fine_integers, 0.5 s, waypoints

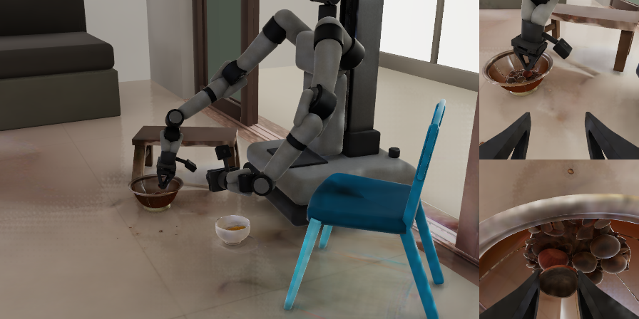R 520 -218 81, 22 -4 -98, 21 98 1, 31. L 406 58 203, 9 -97 -21, -100 -9 1, 47. Camera 931 1690 885, -33 -88 -34, -94 35 0
52013,-21846,8098,3081,29050,-226,3135,40577,5838,20291,14428,-13057,11594,4750

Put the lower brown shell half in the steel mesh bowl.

51662,-21073,6698,2958,29286,5,4506,40614,5793,20374,14344,-12985,11672,4864
